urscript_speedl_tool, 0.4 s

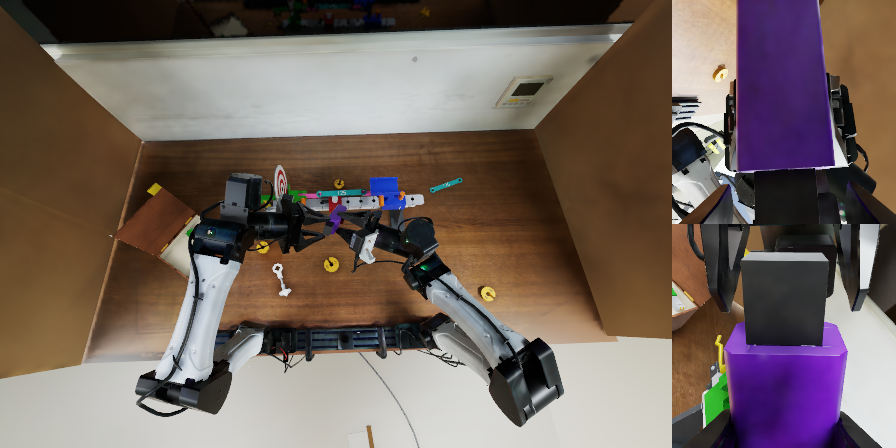R 5 605 229, -93 -1 37, 26 -71 65, 38. L -36 565 203, 88 45 15, 27 -73 62, 45. Camera 909, -1 94 35, 100 1 0

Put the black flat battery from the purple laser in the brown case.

speedl(in_tool([0.000, 0.000, 0.000, 0.00, 0.00, 0.00]), a=5) # right
rq_move(185) # right
speedl(in_tool([0.000, -0.001, 0.015, 0.00, 0.00, 0.00]), a=5) # left
rq_move(128) # left
